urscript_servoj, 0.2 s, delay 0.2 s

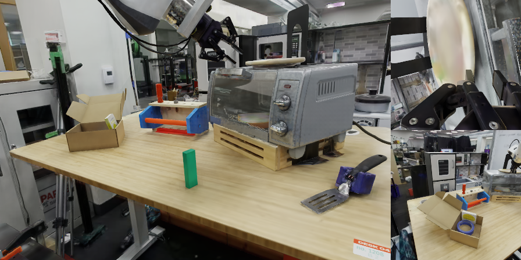R joints -2 6 -6 -117 -66 146 2, 673 -167 289, 48 -59 -65, -41 50 -76, 27. Camera -25 -445 296, 81 51 -29, 51 -86 -7
servoj([-0.0316, 0.0990, -0.1097, -2.0507, -1.1517, 2.5533, 0.0389])
rq_move(172)

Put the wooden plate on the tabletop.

servoj([-0.0378, 0.1053, -0.1046, -2.0461, -1.1611, 2.5546, 0.0433])
rq_move(171)
